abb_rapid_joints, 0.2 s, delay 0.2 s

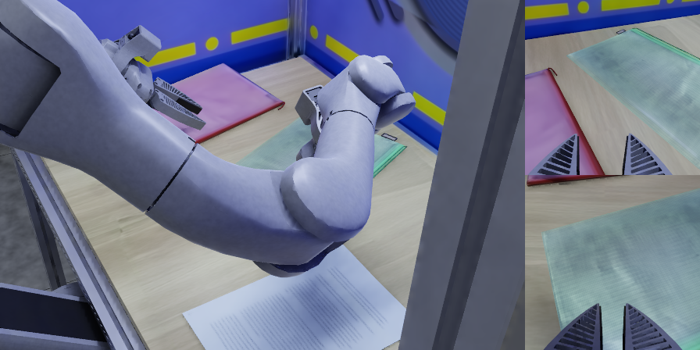R joints -3 -33 -63 -95 6 -40 63, 469 54 46, -5 52 -85, 100 9 0, 23. L joints 101 15 -29 -145 -14 47 -27, 372 313 77, 74 -20 -64, -26 -96 0, 48. Camera -5 -750 788, 35 71 -61, 90 -44 0
T_ROB_R: MoveAbsJ [-3.2,-33.2,-63.2,-95.3,5.6,-40.4,62.9], vmax, fine, tool0;
T_ROB_R: g_MoveTo 23.2;
T_ROB_L: MoveAbsJ [100.8,14.6,-28.8,-145.5,-14.1,46.6,-26.7], vmax, fine, tool0;
T_ROB_L: g_MoveTo 47.9;

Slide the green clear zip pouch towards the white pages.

T_ROB_R: MoveAbsJ [1.1,-29.2,-67.4,-88.3,8.3,-37.7,60.9], vmax, fine, tool0;
T_ROB_R: g_MoveTo 24.3;
T_ROB_L: g_MoveTo 47.6;
